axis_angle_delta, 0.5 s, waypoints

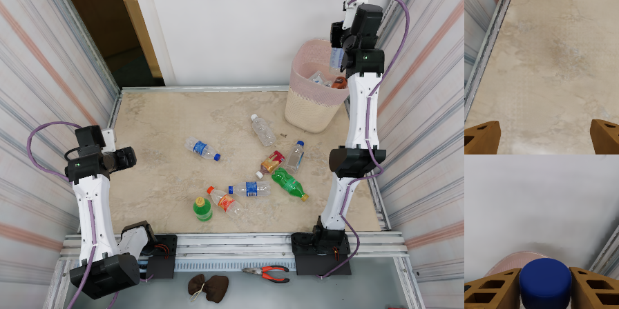R 567 -349 473, 96 -13 -25, -10 -98 15, 30. L 231 377 238, 54 17 -83, 30 -95 0, 63. Camera -166 0 962, 49 0 -87, -1 -100 -1

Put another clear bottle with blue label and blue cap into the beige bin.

right position: 3.7 0.6 -10.3; rotation: -0.13 0.94 0.32 9.0; gripper: 2.6
left position: 0.0 0.0 0.0; rotation: 0.28 0.75 -0.60 0.1; gripper: 6.4
